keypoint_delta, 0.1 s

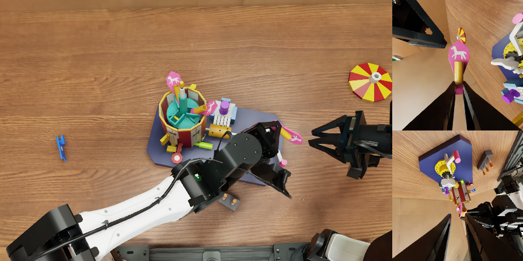R 253 670 219, -78 59 23, -44 -25 -86, 25. L 165 666 242, 68 36 65, -46 89 -1, 13. Camera 886, 0 94 33, 100 0 0

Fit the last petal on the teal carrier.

R496504496499498502495493495 L500500500506488500494512500
